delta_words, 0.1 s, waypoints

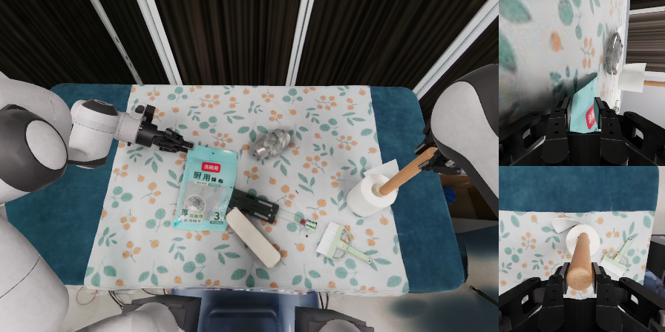R 356 497 229, 1 100 2, 0 2 -100, 26. L -206 794 400, 90 42 -14, 42 -91 -6, 29. Camera 831, 0 92 39, 100 0 0

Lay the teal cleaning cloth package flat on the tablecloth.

R left 1 down 37 away 3 tipleft 1 close 26 L right 8 up 1 ccw 1
